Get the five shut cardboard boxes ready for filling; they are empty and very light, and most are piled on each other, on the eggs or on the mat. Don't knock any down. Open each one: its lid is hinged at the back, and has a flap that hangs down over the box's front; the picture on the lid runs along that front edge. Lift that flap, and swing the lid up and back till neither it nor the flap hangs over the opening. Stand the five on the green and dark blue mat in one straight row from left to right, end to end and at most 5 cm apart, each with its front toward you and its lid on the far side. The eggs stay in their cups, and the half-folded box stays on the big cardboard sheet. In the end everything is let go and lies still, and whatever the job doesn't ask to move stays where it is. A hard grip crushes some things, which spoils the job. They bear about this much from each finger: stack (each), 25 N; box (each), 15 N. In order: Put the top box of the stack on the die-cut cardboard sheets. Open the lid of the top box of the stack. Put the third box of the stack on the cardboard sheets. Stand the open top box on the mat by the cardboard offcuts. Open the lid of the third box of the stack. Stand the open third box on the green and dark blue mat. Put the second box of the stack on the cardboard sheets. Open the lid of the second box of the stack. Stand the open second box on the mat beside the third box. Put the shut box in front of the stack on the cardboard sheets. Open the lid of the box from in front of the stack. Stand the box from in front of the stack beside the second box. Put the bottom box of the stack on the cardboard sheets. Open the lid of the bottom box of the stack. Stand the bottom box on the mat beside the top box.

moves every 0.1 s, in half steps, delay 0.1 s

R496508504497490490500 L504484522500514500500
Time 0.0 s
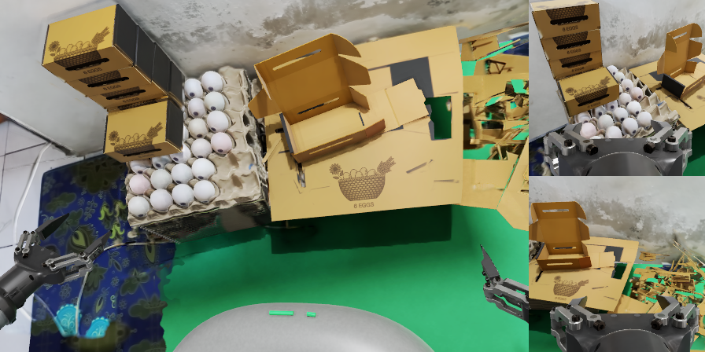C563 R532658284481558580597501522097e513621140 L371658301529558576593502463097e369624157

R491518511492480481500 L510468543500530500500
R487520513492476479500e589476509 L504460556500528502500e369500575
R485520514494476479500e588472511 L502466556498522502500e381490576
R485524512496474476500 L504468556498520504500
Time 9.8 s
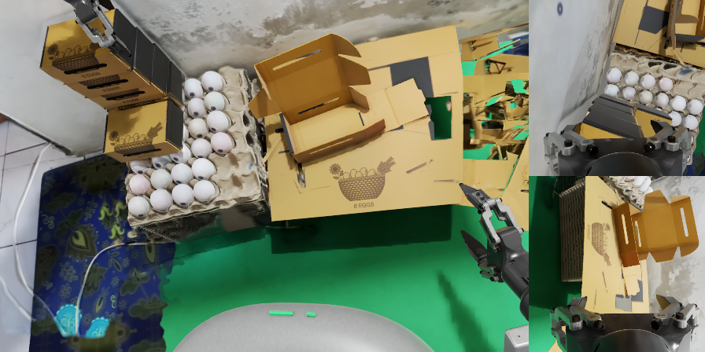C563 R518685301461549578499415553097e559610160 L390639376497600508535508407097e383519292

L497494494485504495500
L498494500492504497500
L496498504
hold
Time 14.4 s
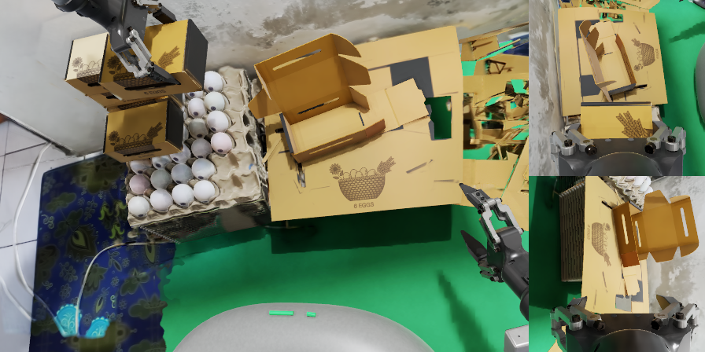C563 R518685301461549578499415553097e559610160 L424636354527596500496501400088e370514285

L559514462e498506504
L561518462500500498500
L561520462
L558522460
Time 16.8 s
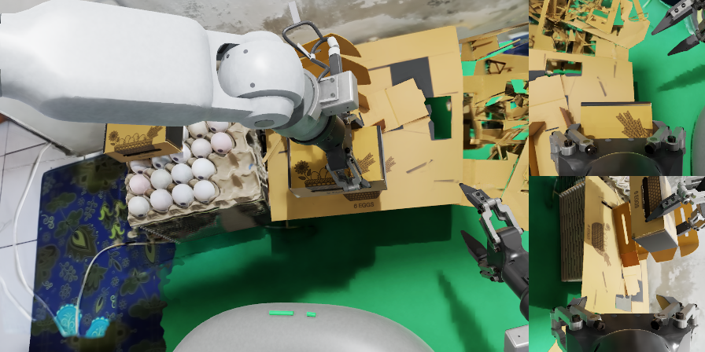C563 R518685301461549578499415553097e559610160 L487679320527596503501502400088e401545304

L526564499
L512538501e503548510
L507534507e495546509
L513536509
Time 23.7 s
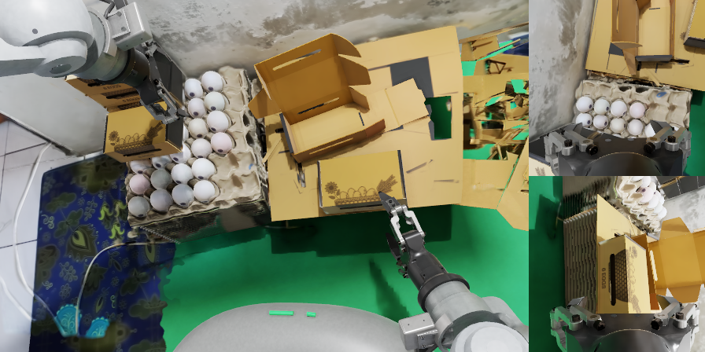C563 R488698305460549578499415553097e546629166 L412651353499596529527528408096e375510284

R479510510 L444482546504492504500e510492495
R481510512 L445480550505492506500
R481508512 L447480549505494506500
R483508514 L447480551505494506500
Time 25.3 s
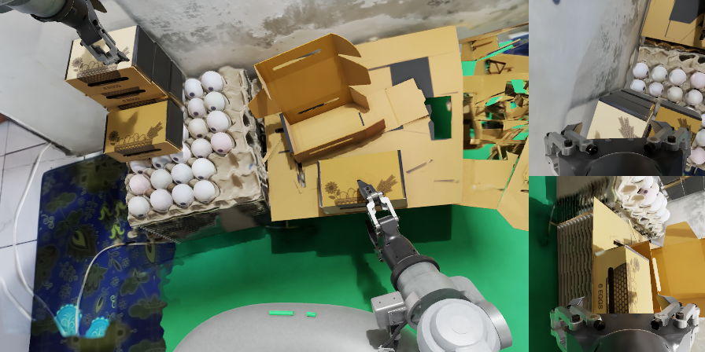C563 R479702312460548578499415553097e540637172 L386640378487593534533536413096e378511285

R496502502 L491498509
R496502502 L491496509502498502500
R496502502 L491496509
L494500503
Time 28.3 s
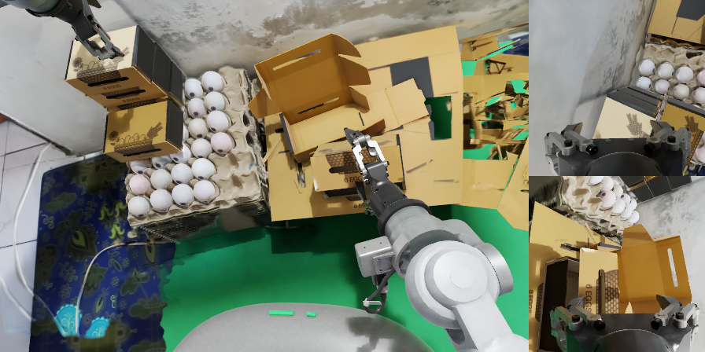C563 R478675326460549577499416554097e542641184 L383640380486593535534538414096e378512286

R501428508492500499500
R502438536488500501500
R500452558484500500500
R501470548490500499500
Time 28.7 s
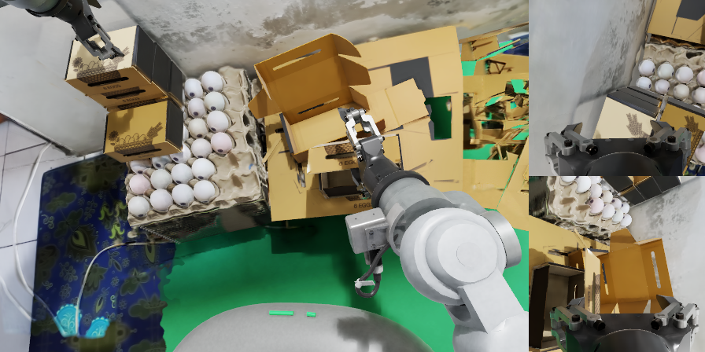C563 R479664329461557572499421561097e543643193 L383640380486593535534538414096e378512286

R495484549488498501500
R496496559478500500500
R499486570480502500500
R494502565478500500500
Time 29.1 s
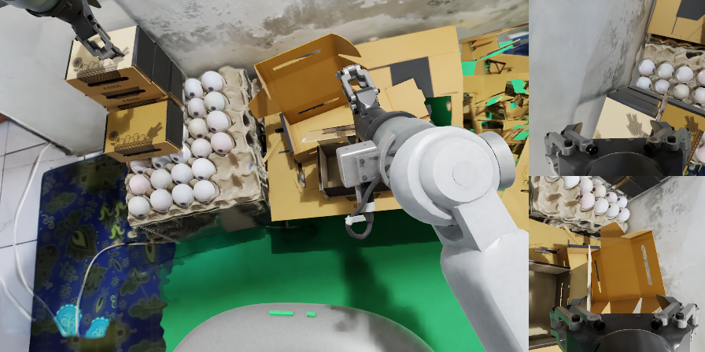C563 R478660341461566565498429571097e542645215 L383640380486593535534538414096e378512286

R497516567476500500500
R496518565478500500500
R496514543486500499500e506474566
R497474486494500501500e536472519
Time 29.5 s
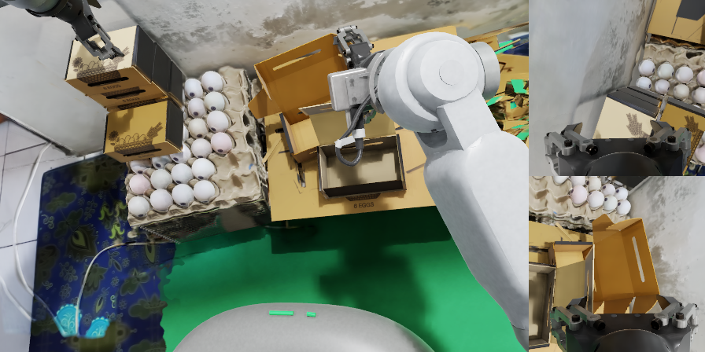C563 R478662354461574554498441580097e539643235 L383640380486593535534538414096e378512286

R506440441
R504448459
R503478490
Re510494499
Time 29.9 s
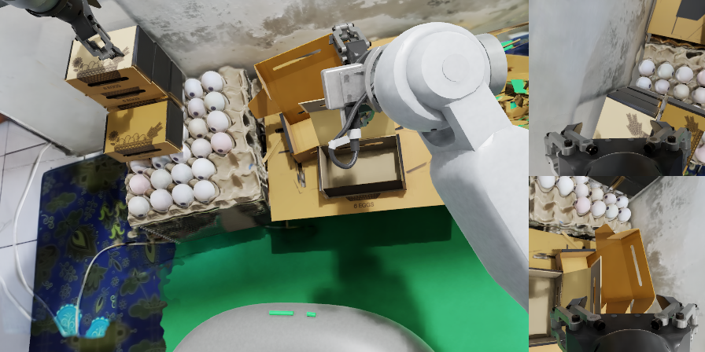C563 R478654347461576553498442581097e545639237 L383640380486593535534538414096e378512286

hold
hold
hold
hold
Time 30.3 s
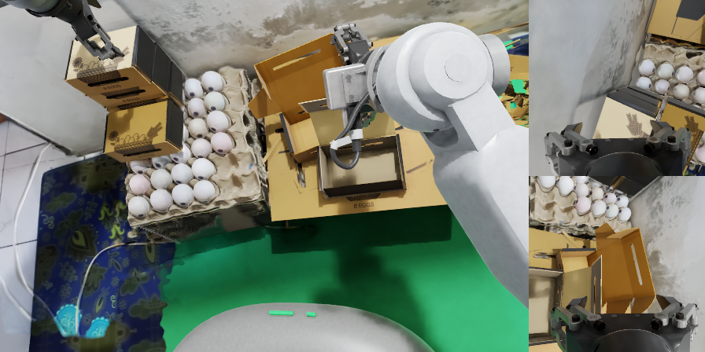C563 R478654347461576553498442582097e546638236 L383640380486593535534538414096e378512286

R504512481495484494460 L515512505500502500500
R511522465489470489460 L529524509500506500500
R524526459486468485460e561446512 L537532510
R524524459488468485460e568438513 L533534513
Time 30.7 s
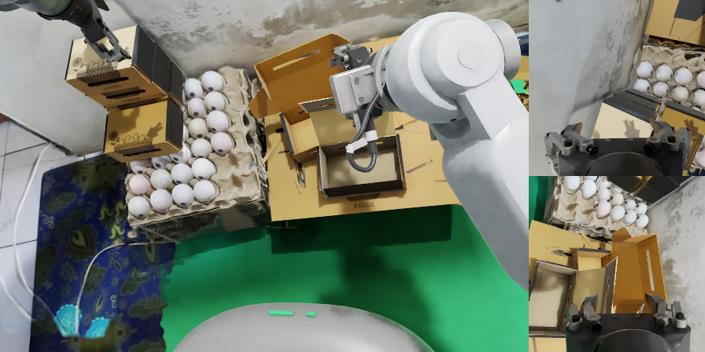C563 R478656342457579543483446583062e549635237 L386643381486593535532537413096e380514288

R536528458490468481470 L521538508
R532526455488466483483 L513538505
R530520457490466483495e543446512 L509536505
R532520461492468483500e548438513 L509532505
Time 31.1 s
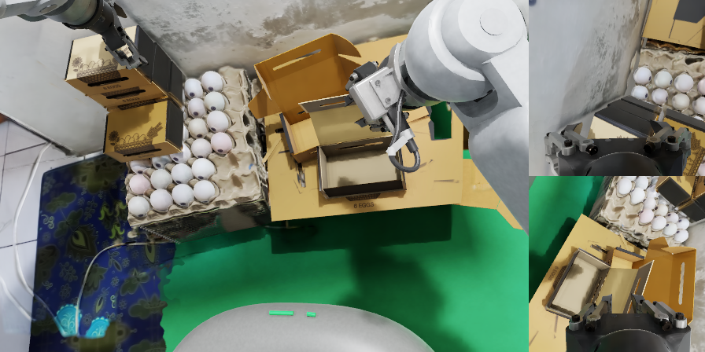C563 R482660333458587526456456578026e559626240 L389652382486593535532538413096e381519292

R540526460492468481500 L506526503e489522513
R538528460492466481500 L506522503e489518511
R535530470494466482500e523458512 L506510495491500495500
R534534477496468482500e525452514 L507498489481500492500
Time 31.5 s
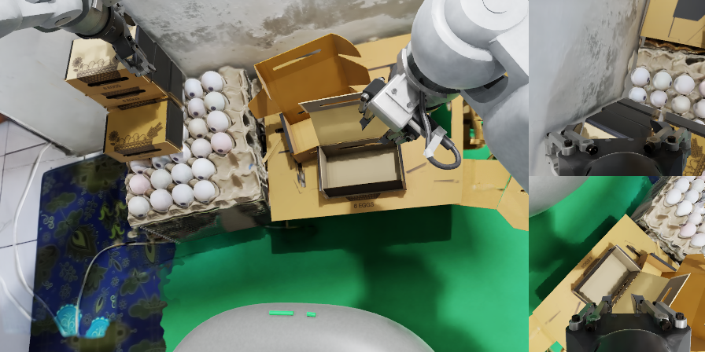C563 R489664325464593512432466565026e564617243 L390657381487593533532536412096e380523294

R538546482496468480500 L501486492477506492500
R529550487496466480500 L495484490475512492500
R520550498498466482500 L489484491477520492500
R512550503500466482500e497476532 L485486493479526494500e479520508
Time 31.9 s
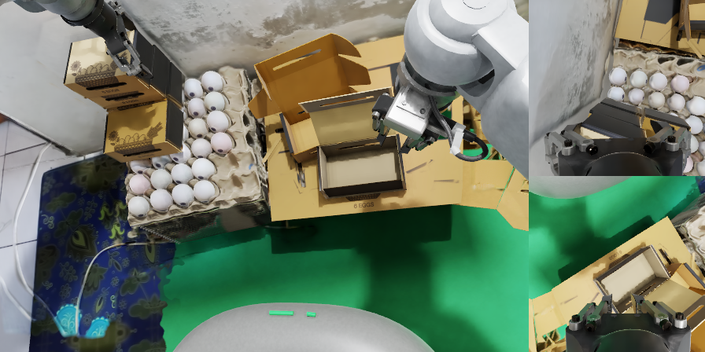C563 R495673322476597503414477546026e566611247 L390656377495599515527516405096e380525295

R513554505500466482500e495472535 L481488492481528496500e475522509
R513556505500466482500 L489488493485530493500
R509552505502470484500 L492490497491528493500
R501540506503474488500 L490494501495522492500
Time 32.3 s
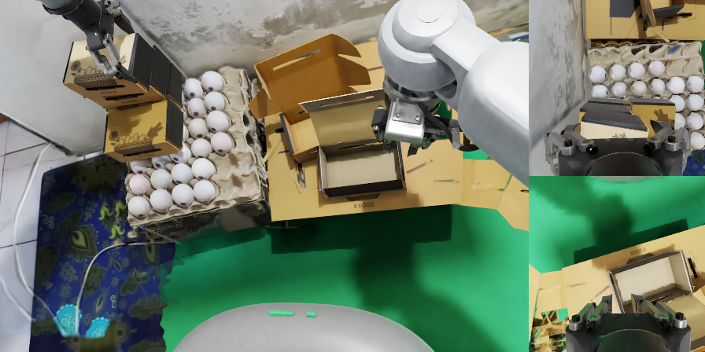C563 R498683324489599501403489523026e564608253 L387654374501600503506502400096e376529297

R500532504501480490500e497474526 L490496499495518492500
R500520502499490494500e504460524 L492496501498510496500e480510500
R510518501501490494500 L496498502500506498500e480506498
R508522501501490494500 L502498500499508494500
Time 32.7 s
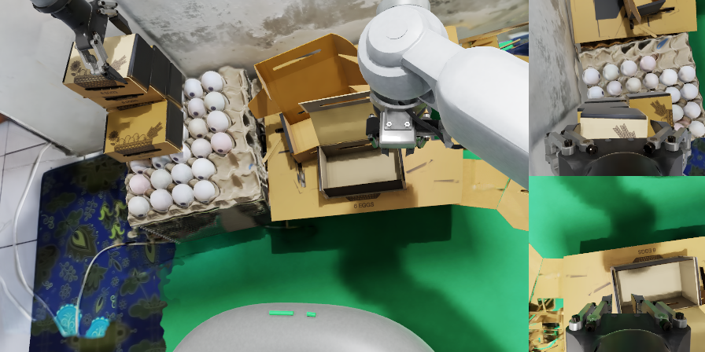C563 R498688326495600502401494509026e563605258 L385654373505600499496500400096e373531297

R504518500499490494500e500476516 L502498500499508494500
R500514502500490496500e502466520 L498498502502506496500
R508514503501492494500 L500498500502506498500
R506516497501494494500 L500498500500506498500
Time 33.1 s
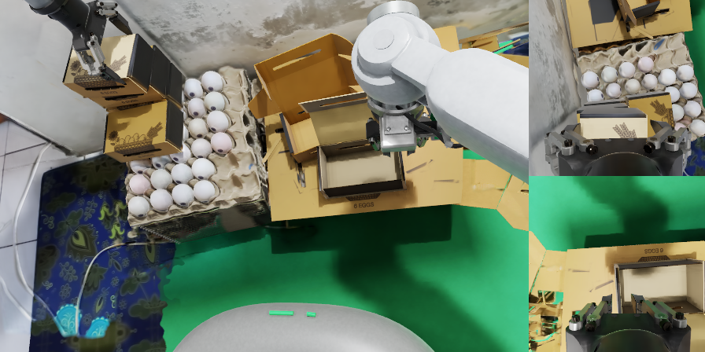C563 R498691326498600503400498502026e563601260 L385654373508600499491500400096e370532297

R500514500502492496500e500476516 L502496500500508496500
R498512500500492498500e500466518 L500496502500506496500
R506506499
R506506497
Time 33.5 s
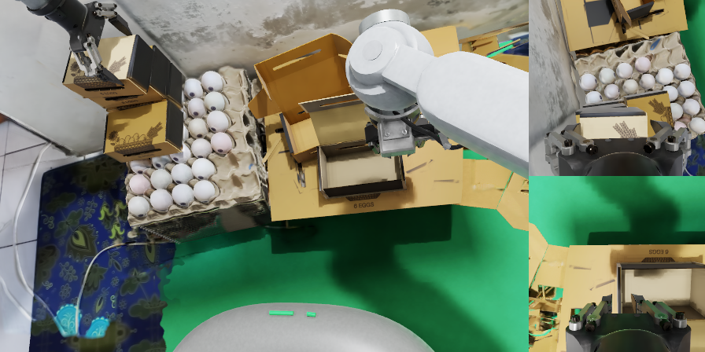C563 R498693327500600504400500497026e562598263 L385654373510599498488499401096e369532297

hold
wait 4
R500508498500502500495 L498504502499500494500
R500518498500500500495 L496508502499500488500
R500524496500500500494 L494512503499498488500
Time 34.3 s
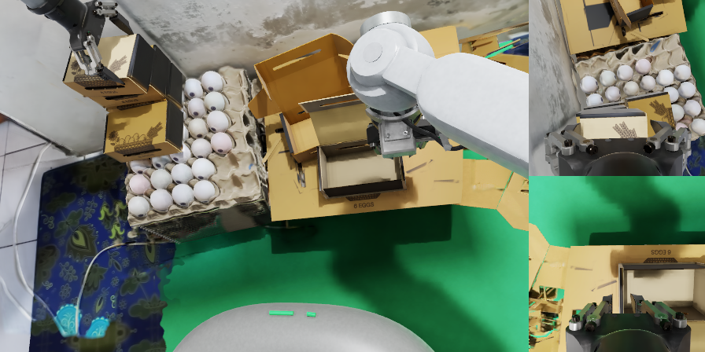C563 R499694327501600504400501498024e562597263 L385654373513599498487500401096e368533297

R500524496500500500494e497480514 L496510504499498488500
R500524498500500500494e496472519 L500508502499500488500
R508524499498500498494 L496510502499500488500
R504526496498500498494 L498510502499498488495
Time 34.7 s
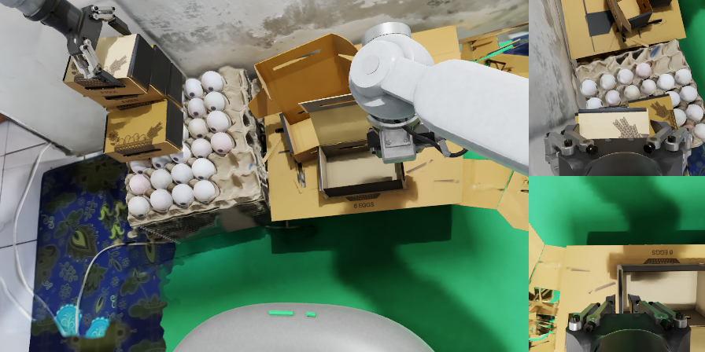C563 R498699327500600504400500498016e562595265 L384656373521598497487500401096e364537297

R500522500500500498494 L496510502499498490495
R498514498500500500495e495490509 L498504502499500494494
R500506498500500500495e499486508 L500500502502500498494
R504502500 L502498502502500500494
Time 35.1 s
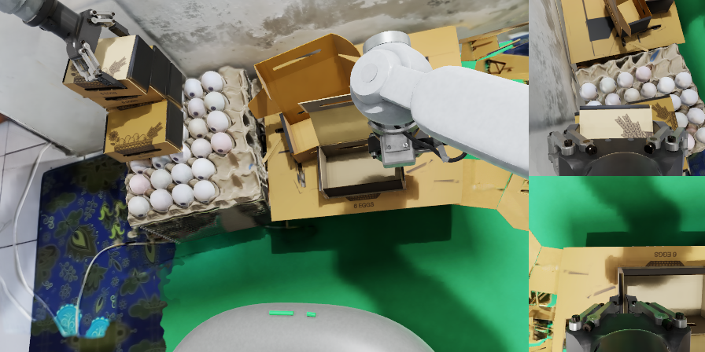C563 R498702327500600504400501497007e561595266 L383658374527596496487500401090e361540298

L502500498500500500494
R500502498 L500500500500500500494
R500500498 L500498500500500500495
R500492498500500500507 L500490500500500500495
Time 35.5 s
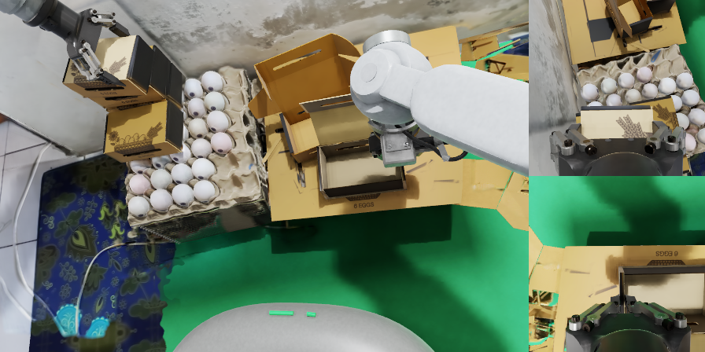C563 R499702327501600504400501497006e561594267 L384658374527596497487500401088e361540297

R500484498e503468510 L500482500500500500507
R500474500e503458512 L500474500
R504470502 L498472500
R502484498 L498482500
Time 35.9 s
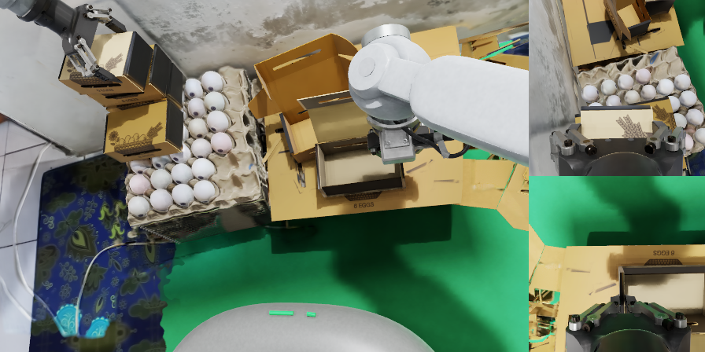C563 R498699327501600504400501498006e561590268 L384654374527596497487500401088e361538297

R502492502 L498496500
R500498500
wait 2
R503488486 L499492474
R505480469 L503484445500496500500
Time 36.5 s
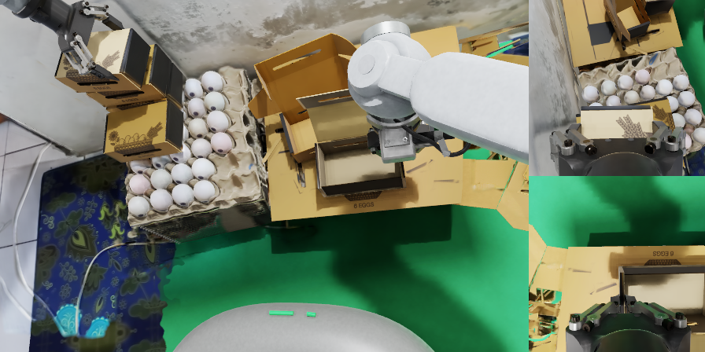C563 R499697326501600503400501497006e562588267 L384652373527596497487500401088e360536295

R512482463 L515486430
R516488460498500500500 L527494427
R522492462e524474478 L535502430
R523494464e524472478 L538504436498498500500e479472470
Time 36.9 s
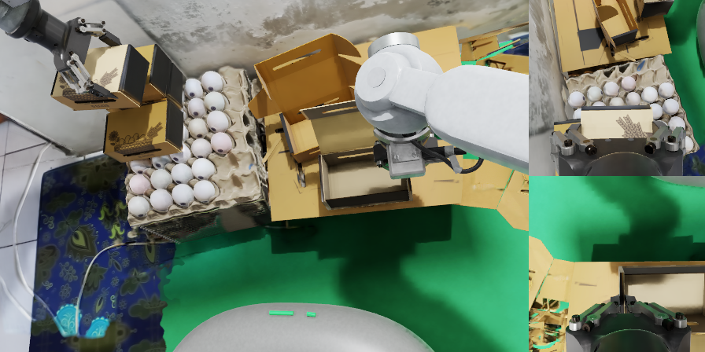C563 R501694318501600503400501497006e566586263 L387650361527596498489501401088e356526288

R526500461 L544508439e482480476
R526506461 L553508445
R527506463500502502500 L557510448500500498500
R527508463 L558512452
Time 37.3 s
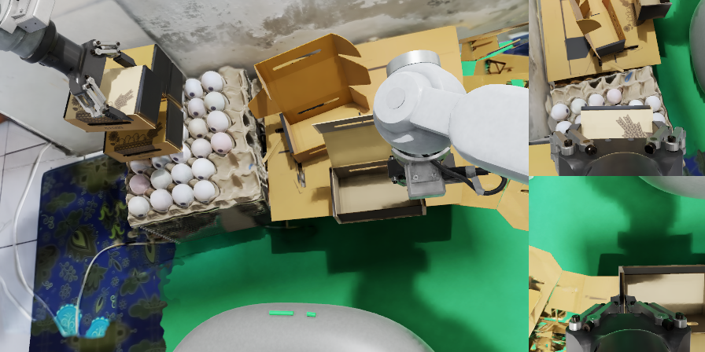C563 R506694311501600503400501497006e571582257 L395651350527596498491501400088e354522284

R529508465e520486474 L560514454
R527510465e516484476 L560516458500500500500
R531512465498502498500 L563518462
R529512465 L563518462e503506508
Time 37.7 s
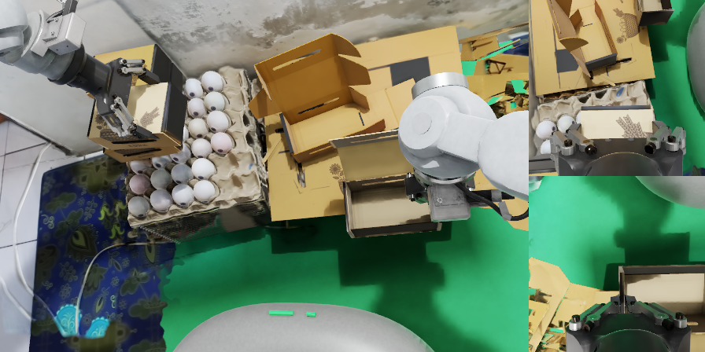C563 R511696304500600503400500498006e575580251 L407655342527596499492501400088e356520284

R529512469 L563522464500500500500e503512510
R529516467 L563524466
R529518467 L565522465
R529516467 L563524468500500498500
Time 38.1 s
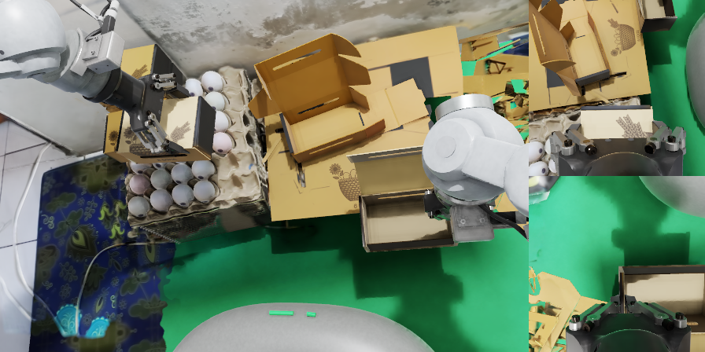C563 R517699298501600502400501499006e578580245 L419659335527596500493501400088e358522286

R529518469 L561524470
R529520469e510488479 L561526470500498500500
R529520469e508488481 L564526474
R531522471 L564526472e521528526
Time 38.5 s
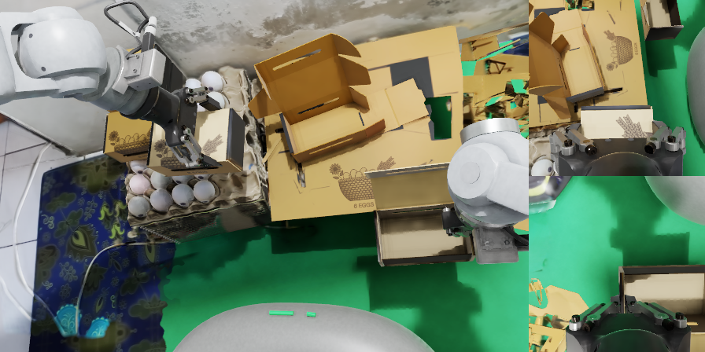C563 R523703292500600502400500499006e581579240 L431664330527596501495502400088e364524291

R529524471 L562526476e523532526
R529524473498502500500 L566526477500498498500
R530526477 L564528480
R532528479 L562530478
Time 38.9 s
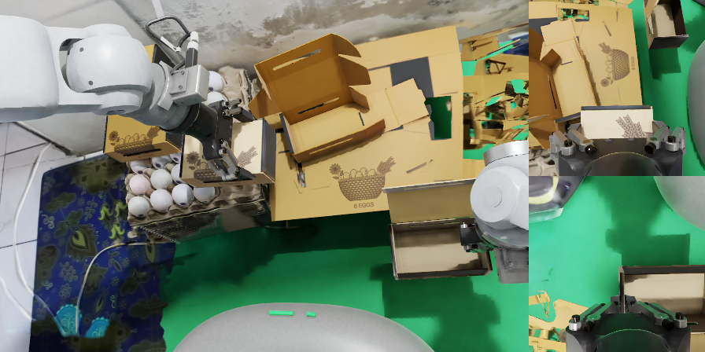C563 R528708287500600502400500499006e582579235 L444670326527596501496502400088e370530296

R530528477 L563530482
R530530479 L565528484500498500500
R530532483e500498500 L565528486
R531534485498502498500e498498504 L563530488
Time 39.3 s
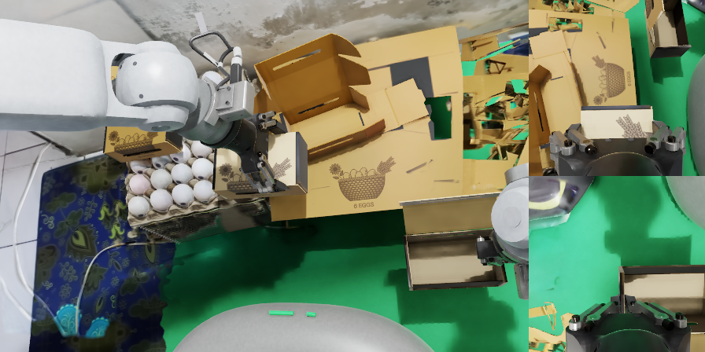C563 R534713283500600501400500499006e583579233 L456677321527596501497502400088e379536301

R529536487 L561532490502498500500
R523538490 L563532492
R523538494 L565532490e536550517
R522540496 L562532494e534552515
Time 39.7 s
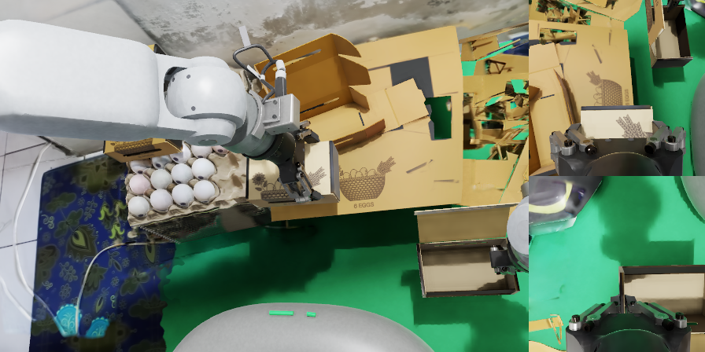C563 R539721280501600501400501499006e582580234 L469683319527596502498503400088e389543304

R518542500500502500500 L562534496500498498500
R516542502 L564534498
R515542509 L560536500502496500500
R511542513 L559538504
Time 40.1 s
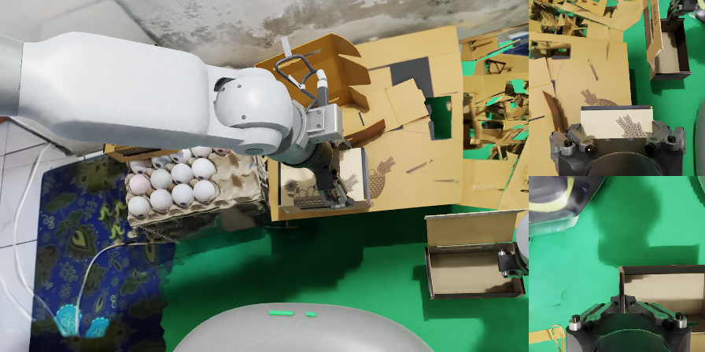C563 R542729280500600500400500500006e581583236 L481691318527596502499503400088e397553307

R505526510 L536522502e515542505
R503522506 L529520509e506542503
R501526506 L531526513
R502526504 L533528509
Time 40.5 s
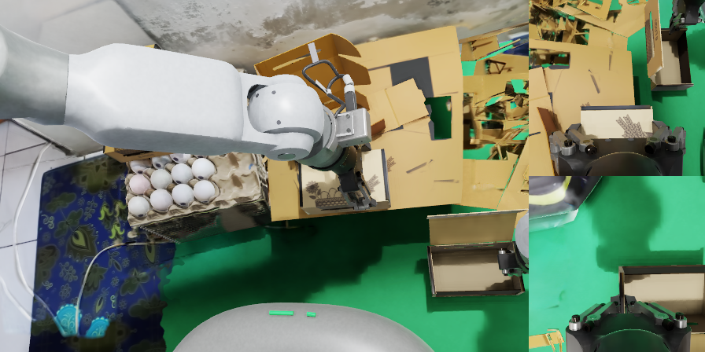C563 R543735282500600500400500500006e579587240 L488697318526596503500503400088e402561307

R502516504 L521514508
R500514502 L511514509
R500514502 L509518507500498498500e498528500
R500514502 L509520505e498530500
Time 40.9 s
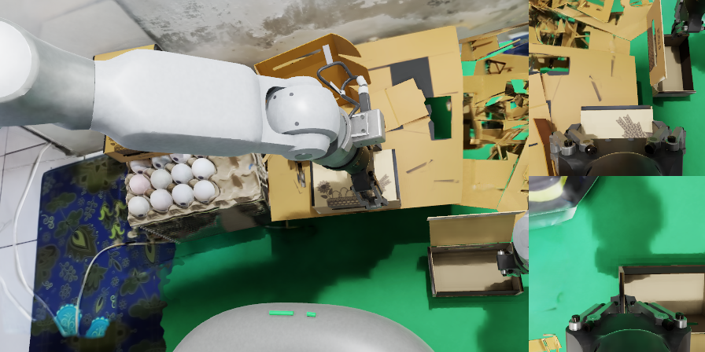C563 R543738282500600500400500500006e578589242 L492701319527596503501503400088e406566307

R502512502 L507514505
R500510502 L509510505
R500510502 L508510503
R500510502 L506510503
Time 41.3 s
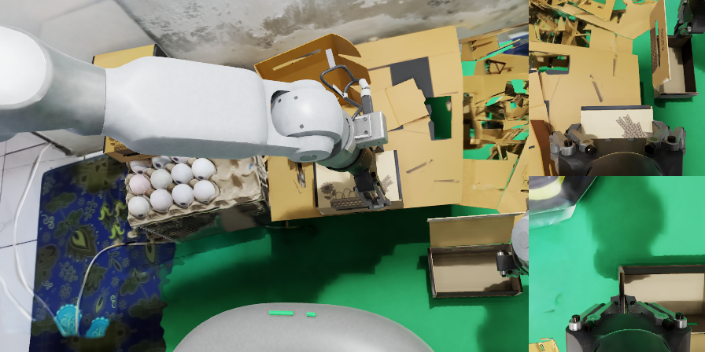C563 R543741282501600500400501500006e577590243 L492704320527596503502503400088e406570307

R500508502 L507510505
R500508502 L506510503
R500504502 L506504501
hold
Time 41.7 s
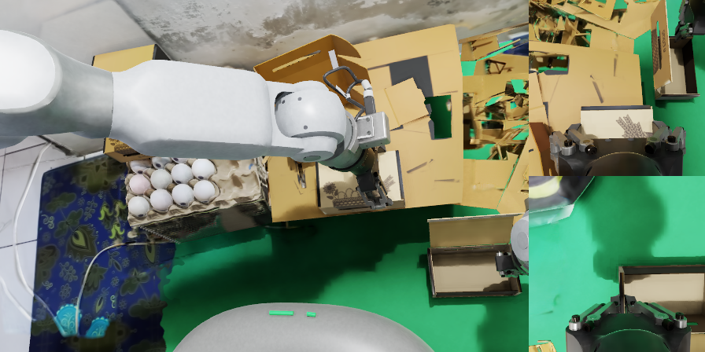C563 R543742282501600500400501500006e577591244 L493706321527596503501503400088e406572307

hold
hold
R500500500500500500514 L502500500502500500514
R500500500500500500512 L502500500502500500509
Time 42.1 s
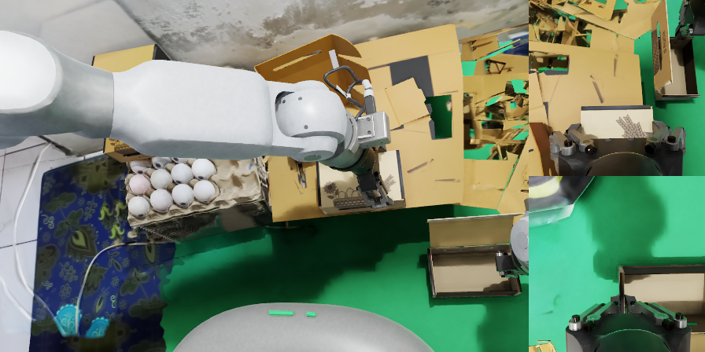C563 R543742282501600500400501500007e577590243 L493706321527596504502503400088e406572307

R500464500498502500509 L502470496500500500507
R500428500 L502438498
R489420495501514512540 L484436506500488500500
R480428482500526522540 L462456504498476502500
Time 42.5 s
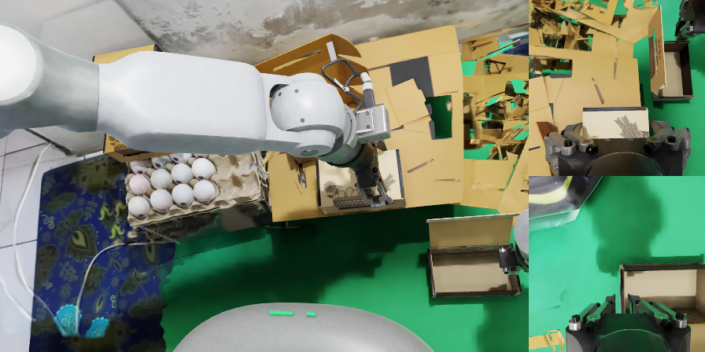C563 R543733282499600499400499503023e579586240 L493699321527596504504503400096e404568307

R494456482497518514540 L470480497498482504500
R483456496499518514540 L471480495500482502500
R462444498500526522538 L457478496500472502500e470470499
R476458500502518516524 L464484498498480502500e488466499
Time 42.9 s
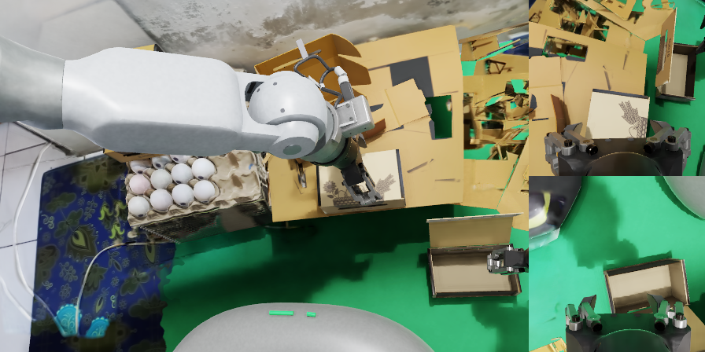C563 R538723279486599499403486519080e583580230 L485694321524597508521503402096e397565308

R474462505503518514510 L465488495498482502495
R452454507502526522500 L449486497498472504495
R467464507504518516500 L464488498500482502494
R467470511503518514500 L469488493500482502494e488472497
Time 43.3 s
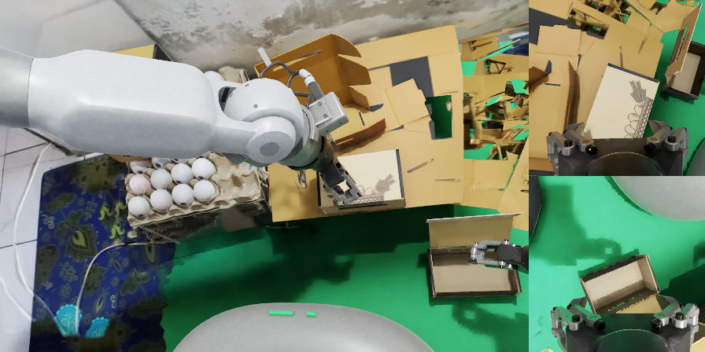C563 R531715279474596504409474533096e585577222 L476691321520597510537502407092e391560308

R447462517504526520500 L451486491498470502494e480468496
R465474513503516514500 L461492496500482502494
R465476512505514514500 L459496492498480502494
R449470517506524520500 L449492491496470504494
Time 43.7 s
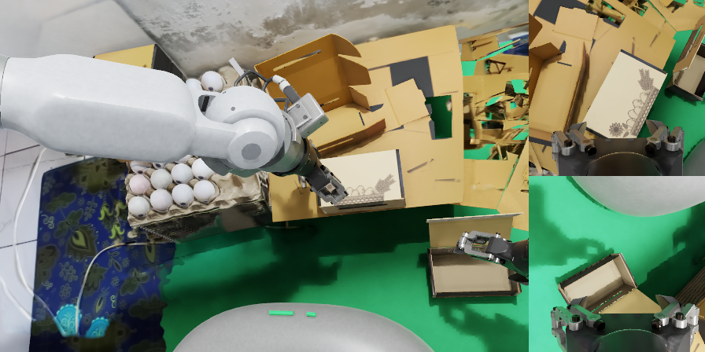C563 R524709282464593511418463544096e586576218 L469690320517598512551502414084e387556307

R438468520508528521500 L439490490496466504494
R438470524510528521500 L441490488498466502494
R434472525510526523500 L438492486496468502494
R436476524510526521500 L436494484496468502494
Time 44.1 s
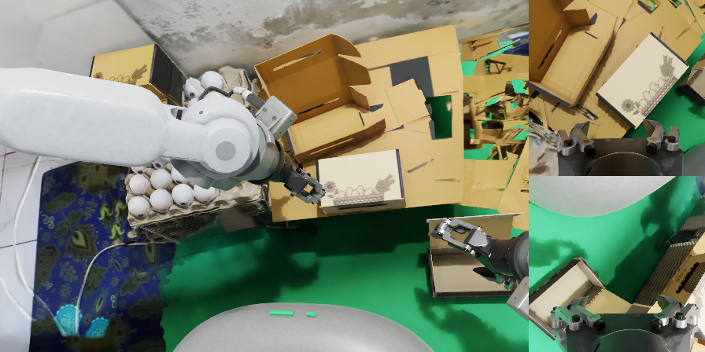C563 R512703288454585525436448557096e586576216 L457688318512598513571501429076e379555306

R436480526510528519500e498520500 L437494488496466502494
R430482527512526521500e497528506 L436496484496466502494
R431480535514526521500 L438494486496466502494
R433484537514526519500 L436496482494466503494
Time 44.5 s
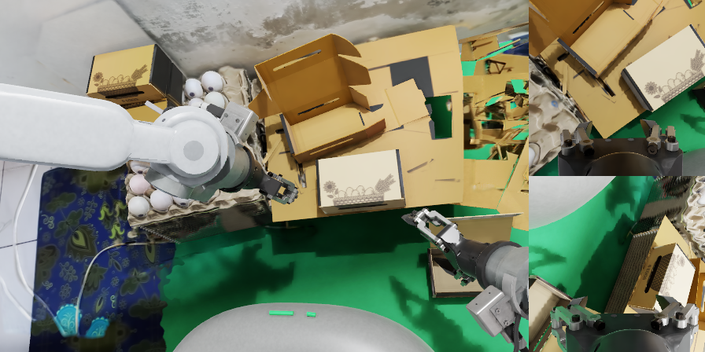C563 R500699294450575543457435563096e585580217 L444687315507599513586500450068e369554304

R431490535516526519500 L436494486496466502494e432522481
R429494535516526519500 L436494486496466502494e425530475
R453498517507514511500 L468496485496480500494
R460502520507510509500 L475496488498484500494
